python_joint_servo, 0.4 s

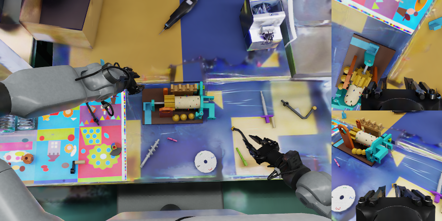R joints 45 -22 -130 124 46 -9 1, 299 -275 119, 58 36 -73, 54 -84 2, 28. L joints 138 54 -69 -99 96 -20 1, 514 103 157, 31 -32 -90, 88 46 13, 40. Camera 136 23 1135, 26 -1 -96, -3 -100 0
right.servo_j([0.789, -0.381, -2.269, 2.170, 0.807, -0.165, 0.024])
right.gripper.move(0.028)
left.servo_j([2.415, 0.944, -1.199, -1.721, 1.682, -0.340, 0.016])
left.gripper.move(0.040)

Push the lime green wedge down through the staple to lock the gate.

right.servo_j([0.711, -0.488, -2.347, 2.143, 0.706, -0.037, 0.066])
right.gripper.move(0.029)
left.servo_j([2.413, 0.859, -1.172, -1.654, 1.652, -0.307, -0.047])
